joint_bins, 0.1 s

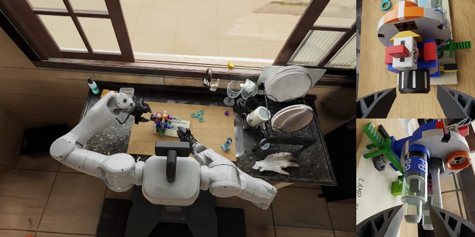R joints 77 36 -131 -135 -46 21 5, 338 -17 97, 74 62 -25, 37 -6 93, 28. L joints 32 -18 -34 -114 -20 23 -68, 389 167 153, 17 -51 -85, -96 12 -26, 54. Camera -178 -25 1209, 47 2 -88, 6 -100 1

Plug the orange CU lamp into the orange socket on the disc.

127 126 129 127 129 128 127 80 128 128 128 128 128 128 128 153
